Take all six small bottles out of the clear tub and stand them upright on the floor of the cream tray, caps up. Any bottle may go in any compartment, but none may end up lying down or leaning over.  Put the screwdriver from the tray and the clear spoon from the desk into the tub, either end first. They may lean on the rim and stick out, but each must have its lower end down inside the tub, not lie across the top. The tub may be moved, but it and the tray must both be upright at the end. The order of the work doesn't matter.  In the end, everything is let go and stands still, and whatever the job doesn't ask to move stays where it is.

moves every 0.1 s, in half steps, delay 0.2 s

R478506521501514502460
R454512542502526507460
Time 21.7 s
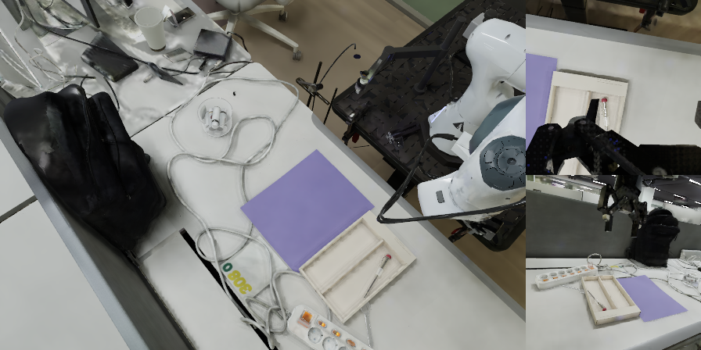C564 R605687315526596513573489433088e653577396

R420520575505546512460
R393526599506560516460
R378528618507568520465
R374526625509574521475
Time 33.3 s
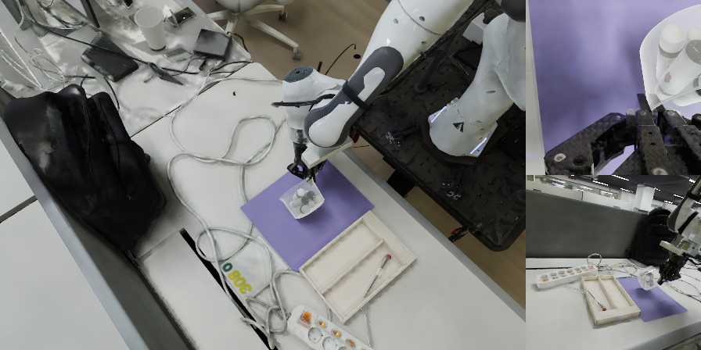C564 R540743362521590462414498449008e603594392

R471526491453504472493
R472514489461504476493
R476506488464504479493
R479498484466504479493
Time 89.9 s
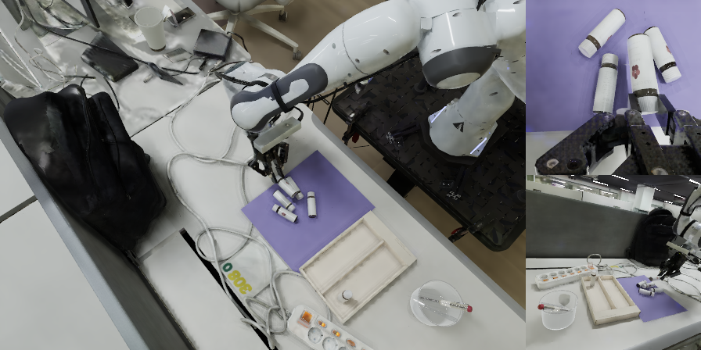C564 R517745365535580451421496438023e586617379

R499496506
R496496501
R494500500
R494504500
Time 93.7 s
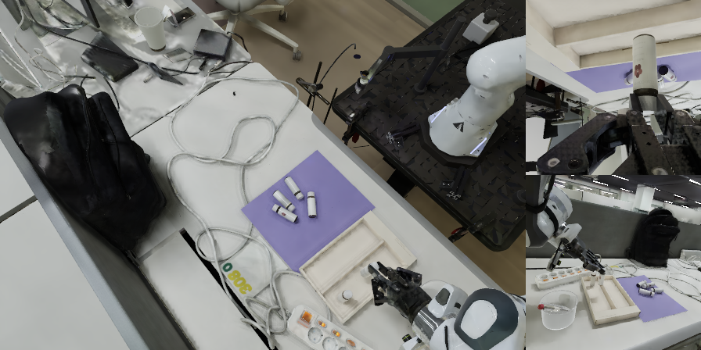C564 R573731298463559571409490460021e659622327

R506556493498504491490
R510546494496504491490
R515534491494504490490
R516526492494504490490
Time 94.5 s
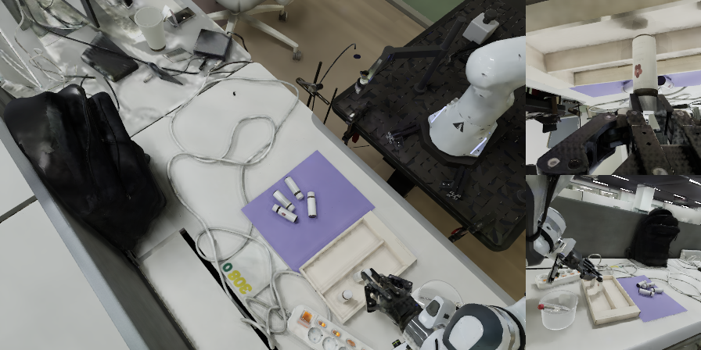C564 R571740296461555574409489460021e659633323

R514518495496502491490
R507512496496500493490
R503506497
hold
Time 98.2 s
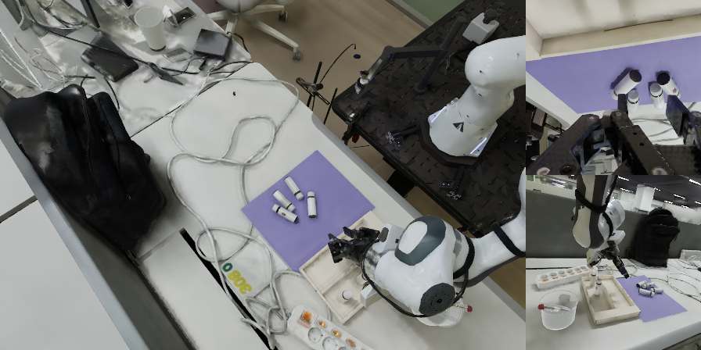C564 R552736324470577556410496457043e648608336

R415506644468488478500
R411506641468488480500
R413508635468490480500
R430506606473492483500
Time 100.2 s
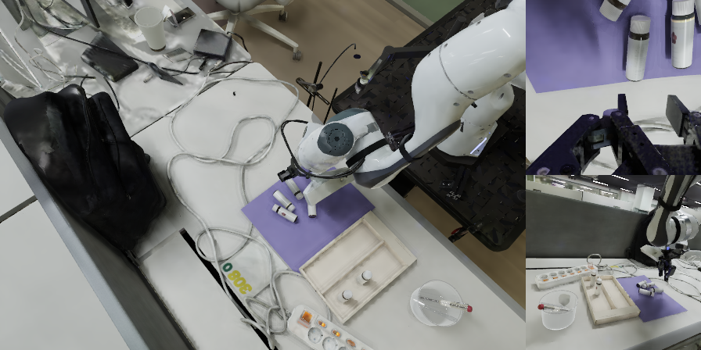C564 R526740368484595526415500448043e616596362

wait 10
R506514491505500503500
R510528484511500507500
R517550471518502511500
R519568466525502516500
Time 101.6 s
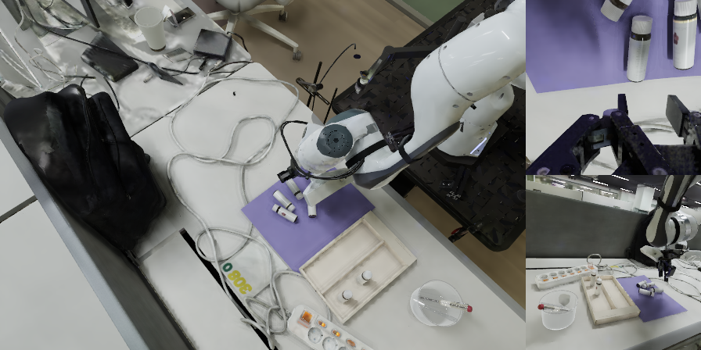C564 R526741367484595526415501448043e616597360

R512572468524500518500
R501570478524498520500
R489558493517498516500
R478546505511498515500
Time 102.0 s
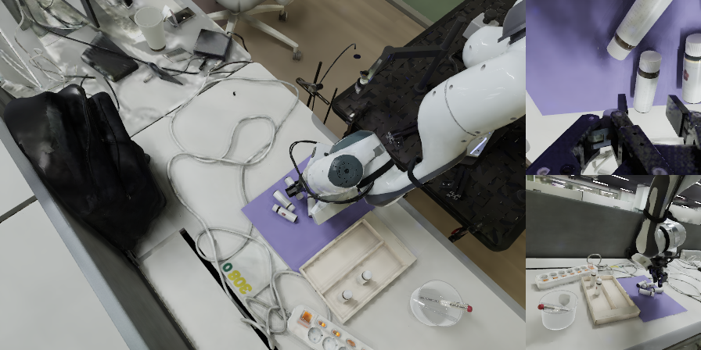C564 R532750362483592535414503449043e619604350

R475532510505500512500
R477522509502500509500
R483512504498500508500
R486508499496500507500
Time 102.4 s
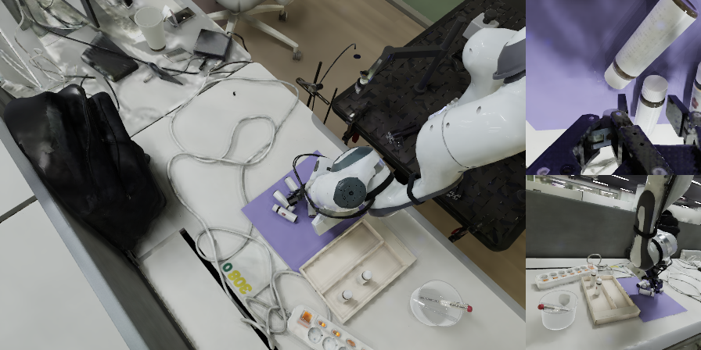C564 R531757362479589541414503448043e619612342

R490504498497500505500
R492502498497500505500
R493502496497500505500
R493502496495500505500
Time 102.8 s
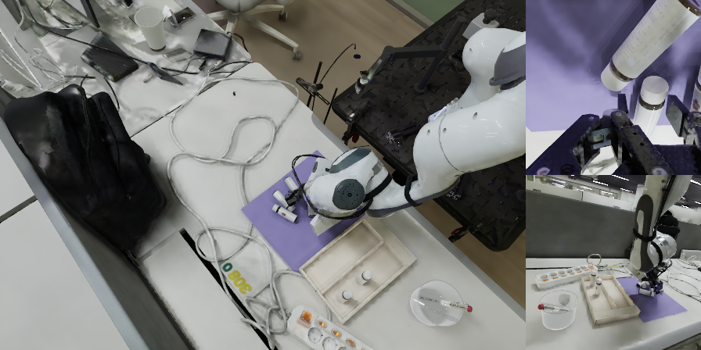C564 R530759362478588542415503448043e618614340

R494500499497500503460
R498500500498500501460
R502498500500500500461
R502496500500500500471
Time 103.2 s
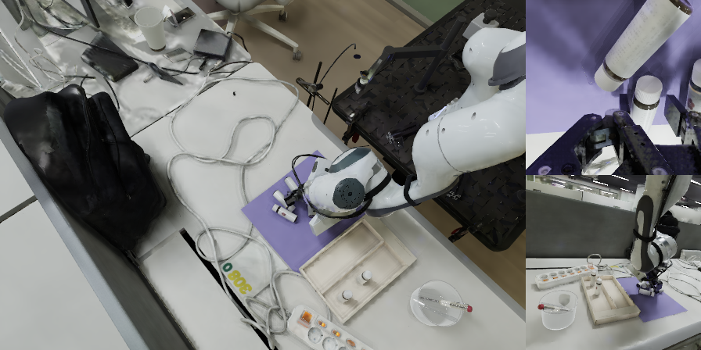C564 R529759362476588540414501448035e618614340

R504480499500500500478
R504464499500498500478
R504434499500498500478
R504408499
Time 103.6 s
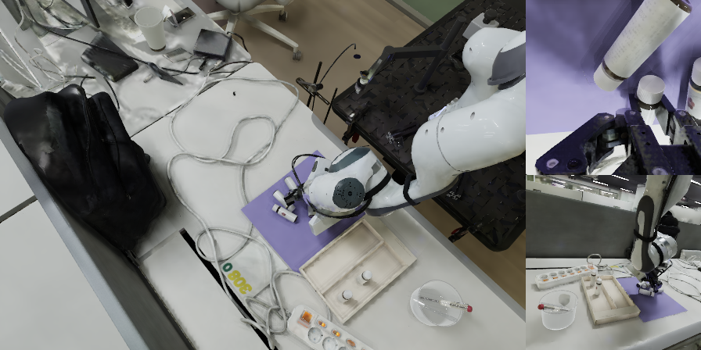C564 R529759362476588540414500449023e618614341

R513408499
R523420499
R531446501500502494490
R530466505501500494490
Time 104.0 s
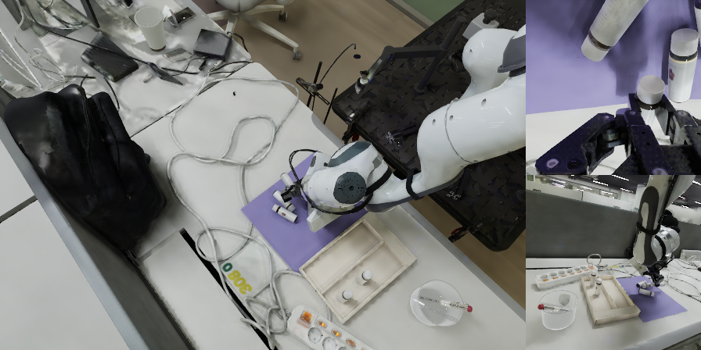C564 R526750362473588540415498448023e620610343

R527478507501500494490
R525482506503500495490
R521484505503500495490
R520482503503500495490
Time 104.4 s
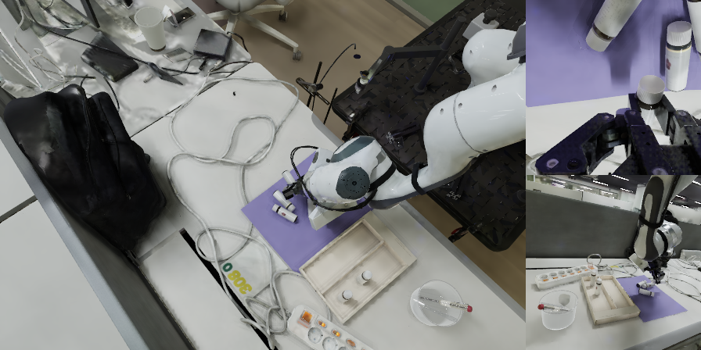C564 R527747361474588539414497448023e622606345

R518484502
R514486501
R508492502
R504496501
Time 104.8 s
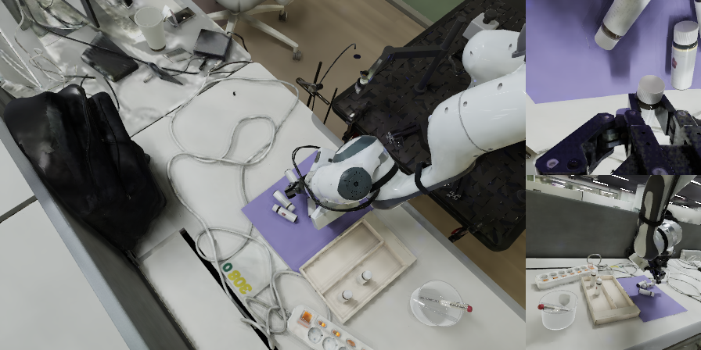C564 R529745362475588540414499449023e624605345

hold
R496502501
R496502501
R496502501
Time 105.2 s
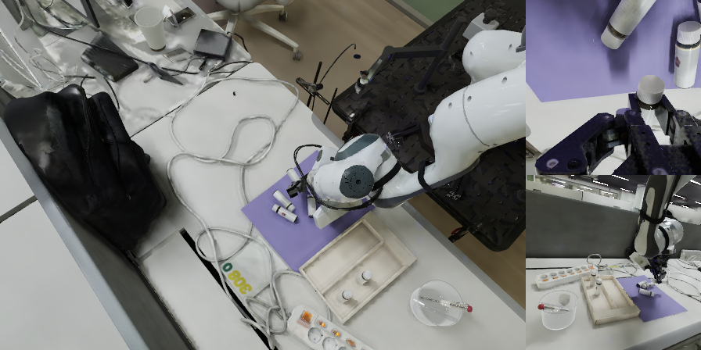C564 R530744362476588540414500449023e624604346

R496502501
R496502501
R496502501
R496502501
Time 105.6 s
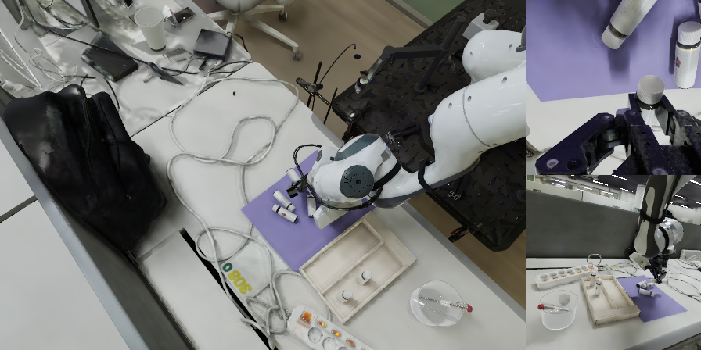C564 R530744362476588540414500448023e624603347

R496502501
R515488483489498493490
R533474465477498484490
R565450436458496471490
R596428413440496458490
R614424397428496451490
R622422390420496447490
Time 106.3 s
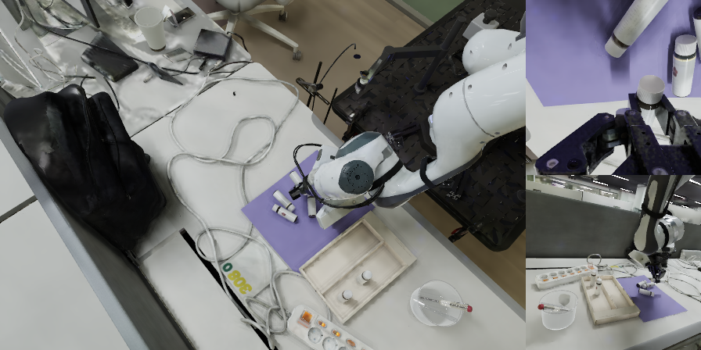C564 R534743358482593533416503446023e624599353

R624440391418494447490
R623460395420494449490
R621480396424494450490
R618492398426494451490
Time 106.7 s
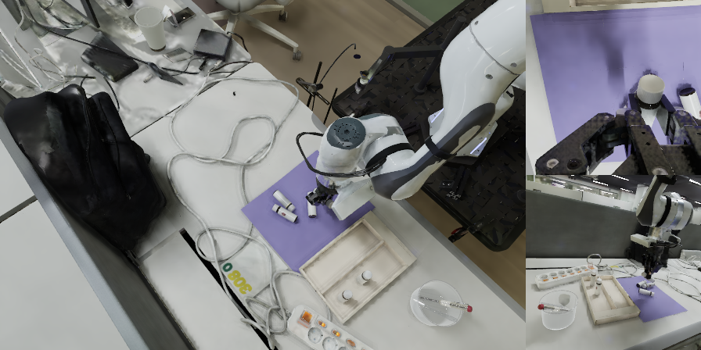C564 R550734342509600496418505443023e624588371

R611498400428494451490
R603500400430496452490
R597512399434498453490
R596524394435498453490
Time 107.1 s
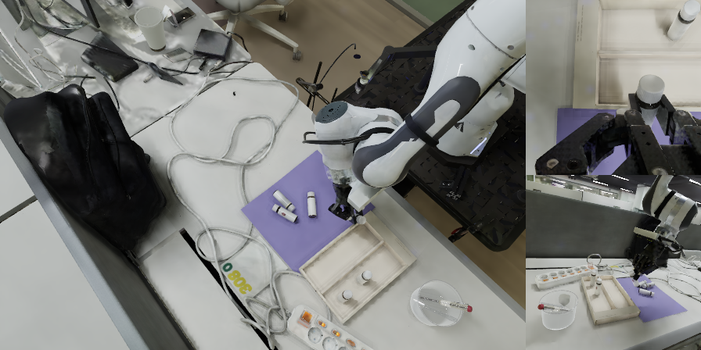C564 R569731327535585461422504437023e622587376

R584546401446498460490
R574564411455500464490
R545580437473502475490
R521588458483504484490e417582461
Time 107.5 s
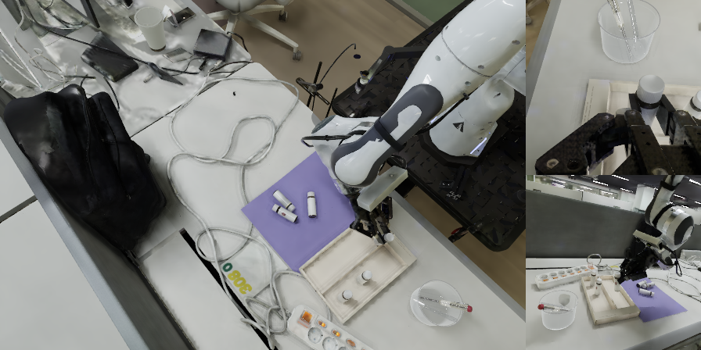C564 R585731313553559439425500434023e614592372

R502584476492504490490e429572472
R491574485496506493490
R488558489498506493490
R490548489500508494490
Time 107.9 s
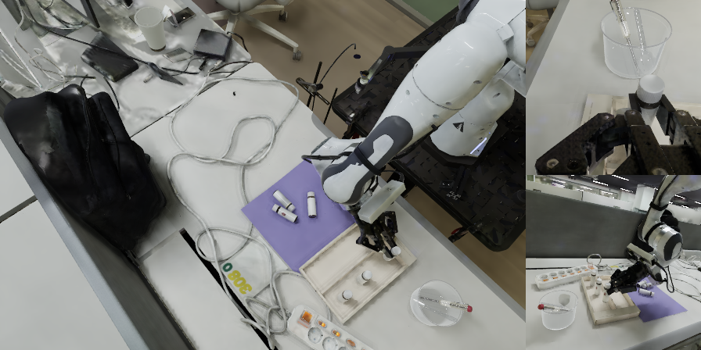C564 R591741308559549435426499432023e605601366

R492534490500508494490
R495524488501508496490
R496518491501506496490
R496514491501506496490
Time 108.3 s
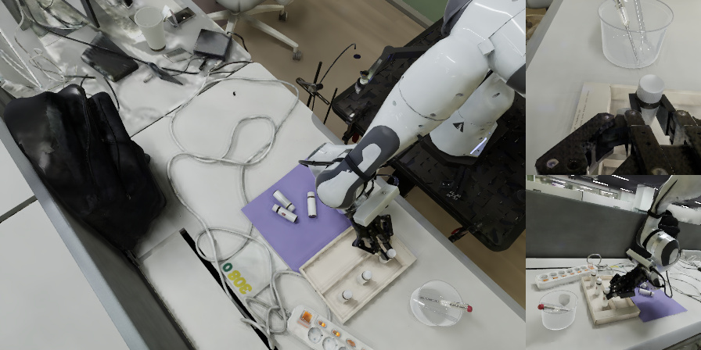C564 R590746308559548435426499433023e601605365

R498514493501506496490
R500514494501506496490
R499514496501506496490
R499514498501506496490
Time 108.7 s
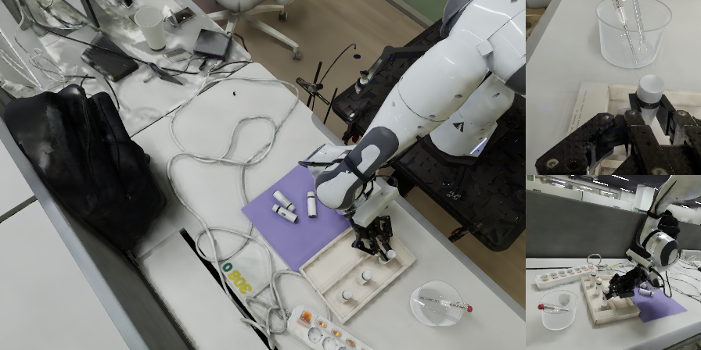C564 R590746307558548434426498433023e601606364

R496510499
R496504499
hold
hold
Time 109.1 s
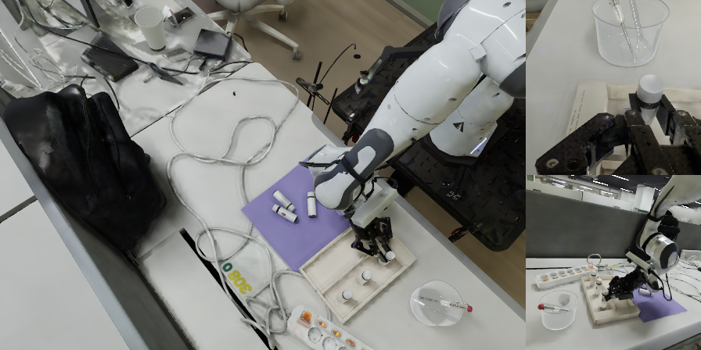C564 R590748307558547433424500435023e600608364

hold
hold
hold
hold
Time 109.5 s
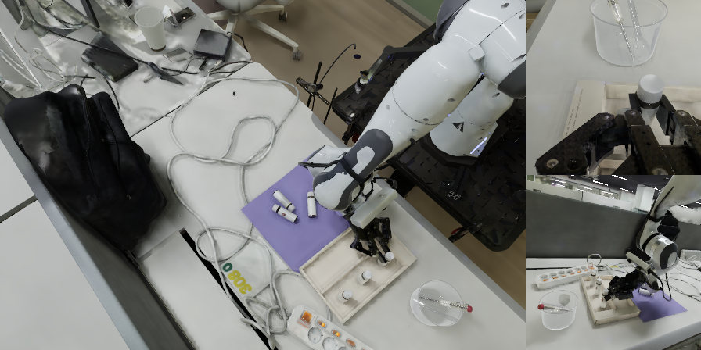C564 R590748307558546433424500435023e599608364

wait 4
R502498500502500500520
R502498500502500500520
R502498500502500500520
R504498501502498500512
R500488506
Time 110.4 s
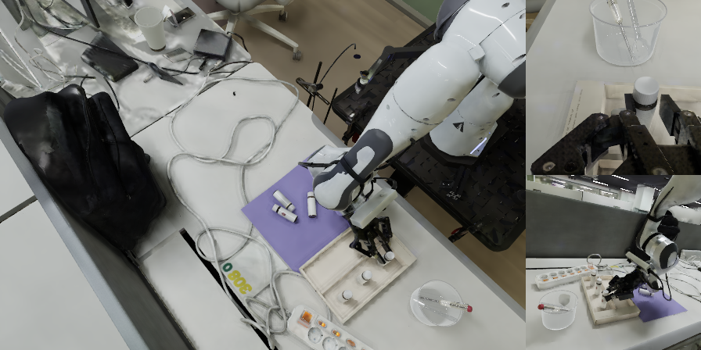C564 R589748307557547433424500435035e599608364

R497480512
R490460524
R483444535
R479434542
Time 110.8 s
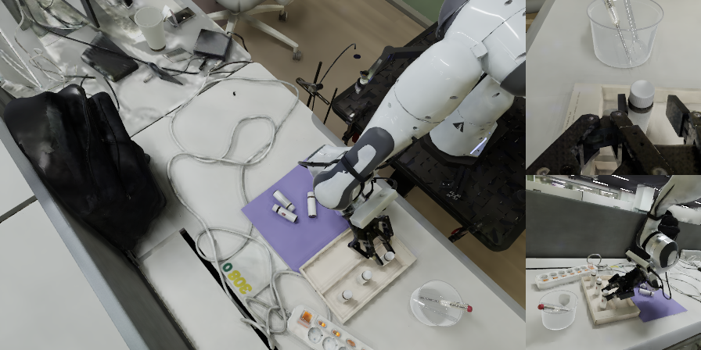C564 R589746306557547432424500436043e600606365

R481428545
R475446558499504498500
R468466570500512498500
R451486597503522497500
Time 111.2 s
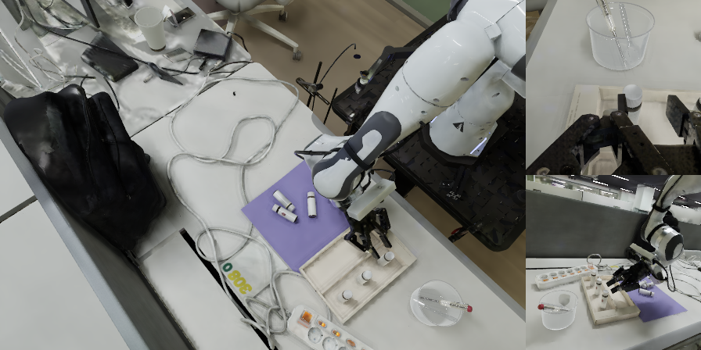C564 R584739310556549433423499436043e603602369

R439496615503530497500
R424500630505536497500
R417498634504540499500
R413498633504542501500
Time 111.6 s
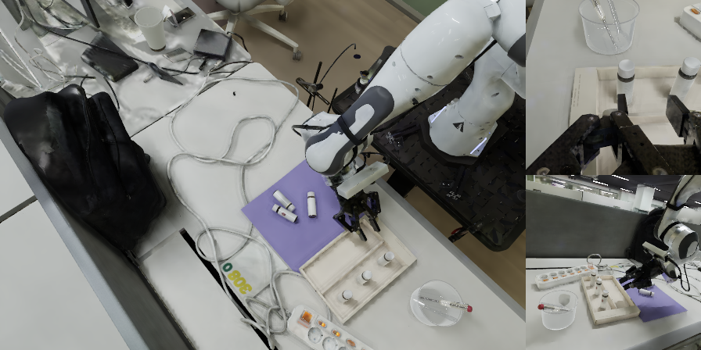C564 R576738322547551428416501446043e603599374

R410498628503544503500
R409498626503544503500
R407500625503544503500
R407504623503544503500
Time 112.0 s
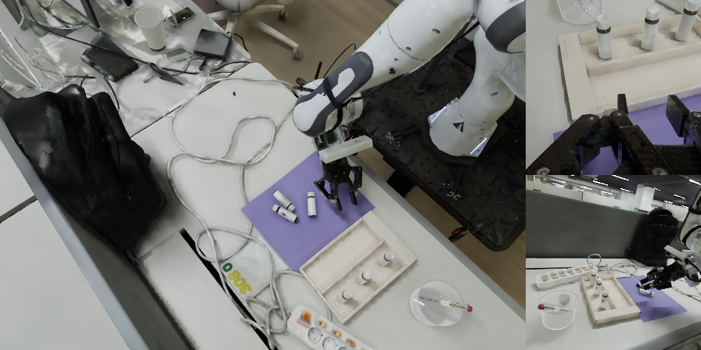C564 R562738342530555422406502466043e601598382

R408506621505542503500
R422510600506534501500
R435512579504528501500
R452512552502518500500
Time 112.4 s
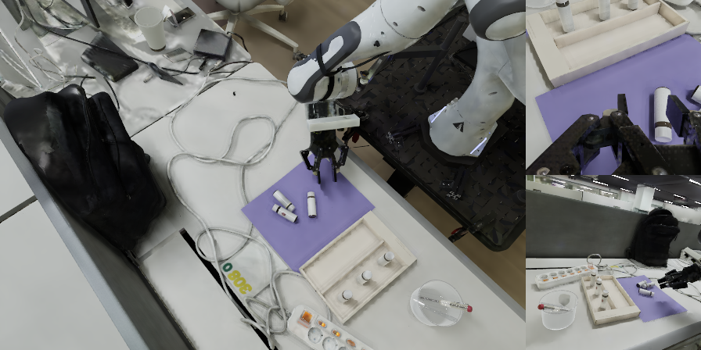C564 R549738361510557419401500488043e600597388

R465516534502512500500
R476516523
R482518514
R485518511
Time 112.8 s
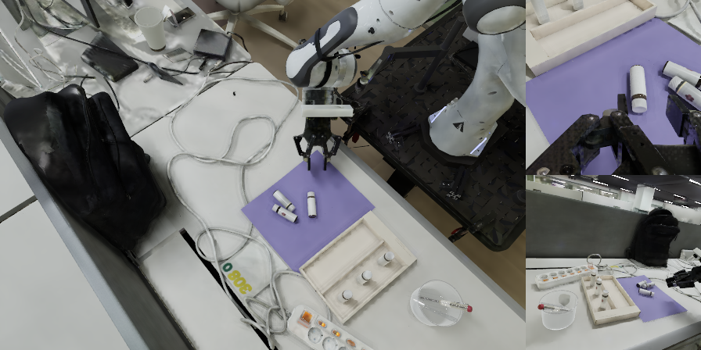C564 R543737368501558419400500499043e599597391

R487516511
R487516511
R487516511
R489516510
R492512506
R497506503
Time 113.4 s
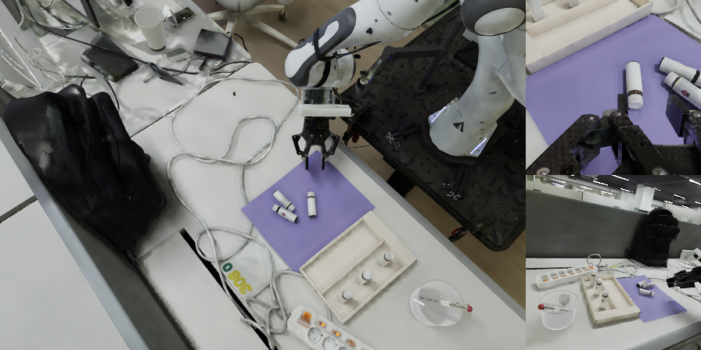C564 R542738369500559419400500500043e598598391

hold
R500494498
R503490497
R502492499
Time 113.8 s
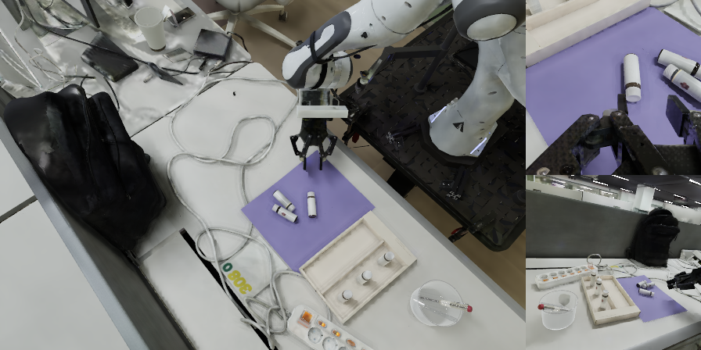C564 R541740370501560420400500500043e596600391

R502494499
R502494499
R502496499
R502496499
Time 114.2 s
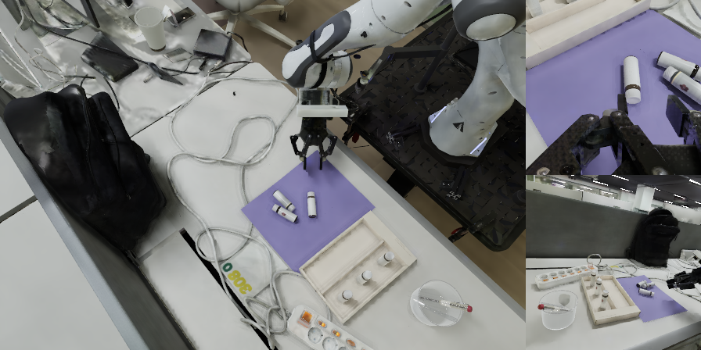C564 R541740370501559419400501500043e596600391

R502496499
R502496499
R501506478
R502516459
R503536429
R506558409504498499500
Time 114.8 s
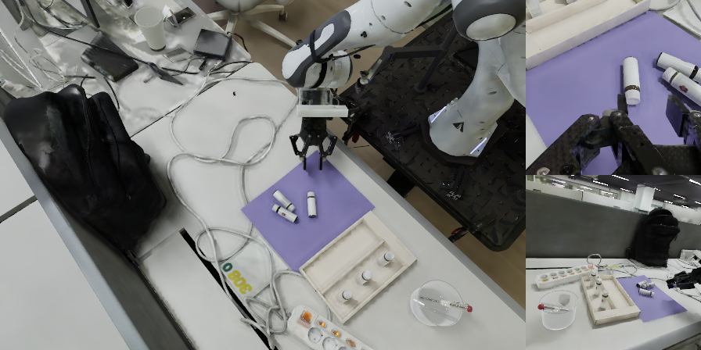C564 R541740369500558419400500500043e596600390

R509582416507498498500
R511596433509498498500
R506594458509498498500
R499588477509498498500
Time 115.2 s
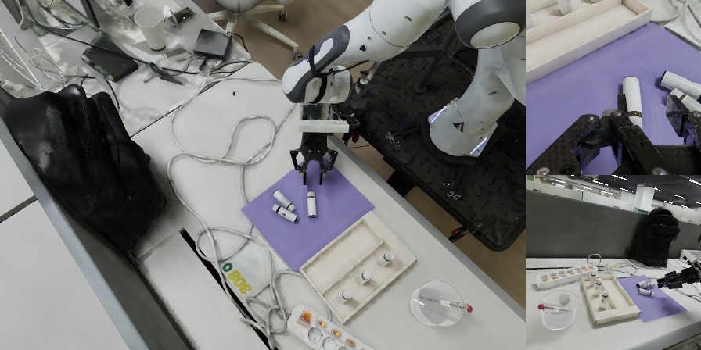C564 R541744357500556417400499500043e595602387

R495574488508498500500
R492562492508500500500
R493548494508500500500
R495538495506500500500
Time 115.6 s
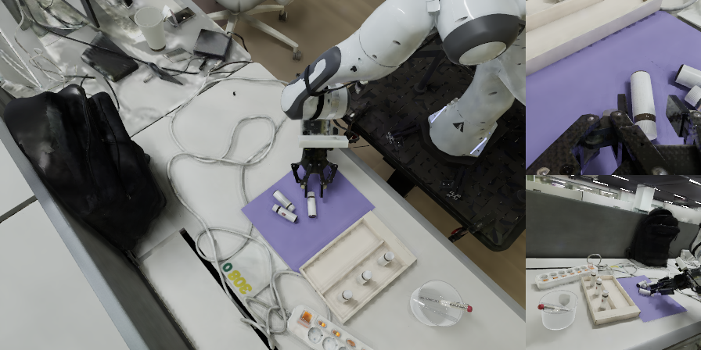C564 R542753353500557418400500500043e591608384

R497530497506498500500
R499526498506498500500
R499524498506498500500
R501524496506498500500
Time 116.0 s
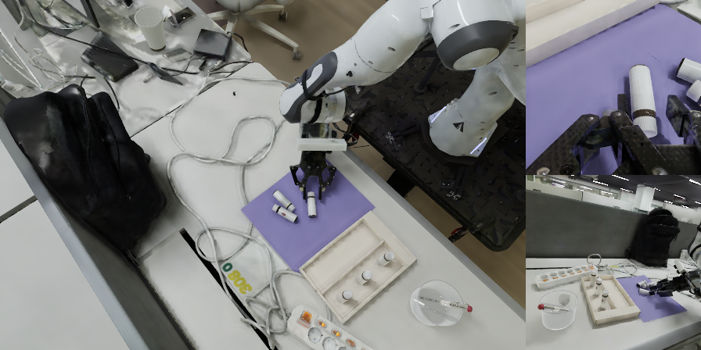C564 R541755353500557418400500500043e589610383

R501520496506498500460
R500516498504500499460
R500506498502500499461
R500498500502500500471
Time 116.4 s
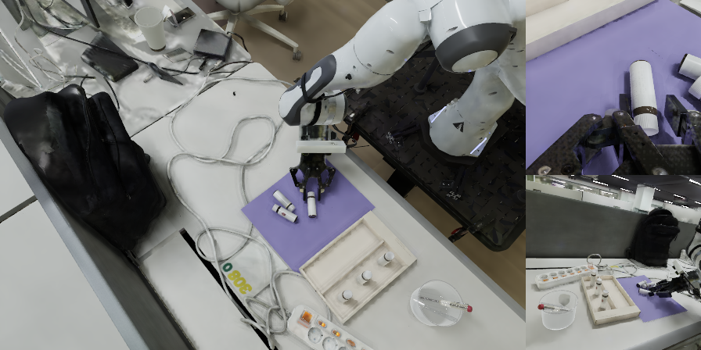C564 R541757353501559419400500499035e589611383

R500480502500500500478
R500462502500500500478
R500434502500500500478
R500406502
R505404503
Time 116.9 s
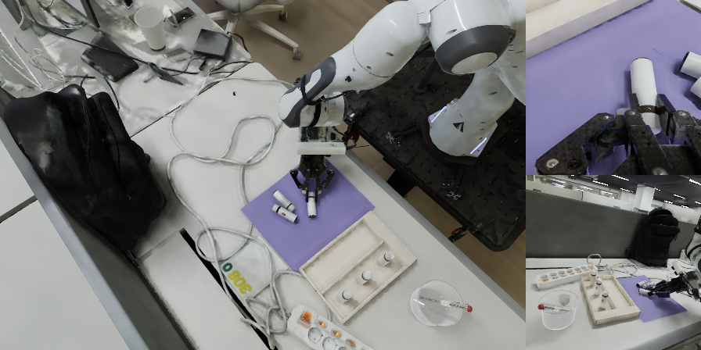C564 R541757352501559419400500499023e589611382

R515410506
R523434506501500494490
R527454507502500492490
R527470507502500492490
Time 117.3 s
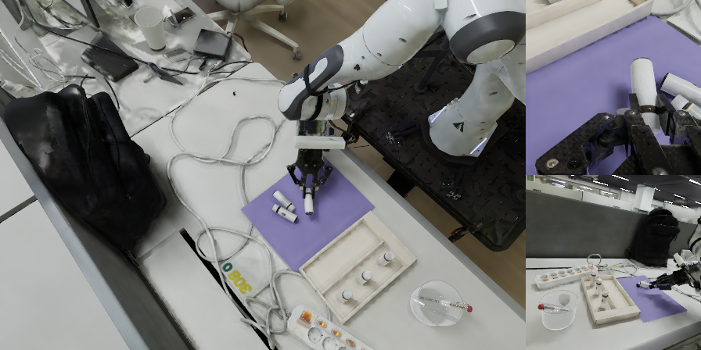C564 R538748352499559419400497499023e593605383

R525476508502500492490
R523478508502500492490
R521478507501500494490
R515478506
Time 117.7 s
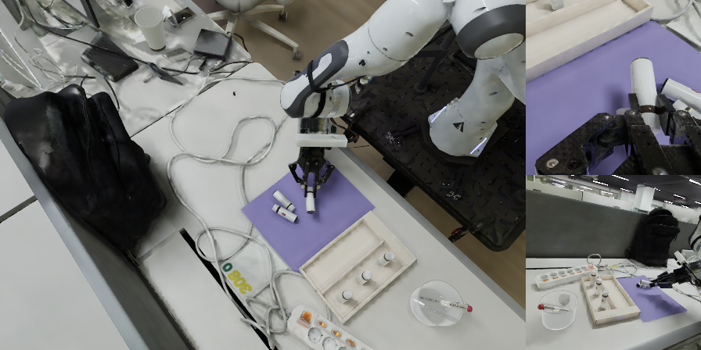C564 R539746352499559419400498499023e595603384

R512480503
R506488501
R502496500
hold
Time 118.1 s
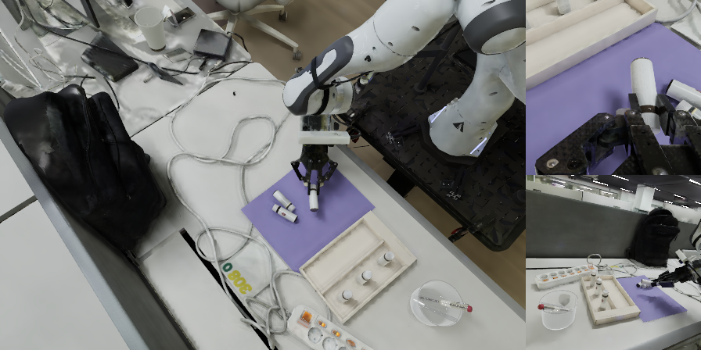C564 R541744352500559420400500499023e597601384

R498506500
R498506500
R498506500
R498506500
R498506501
R498506501
R498506500
R498506500
R498488483513494505490
R500470467527490509490
R503440437547482518490
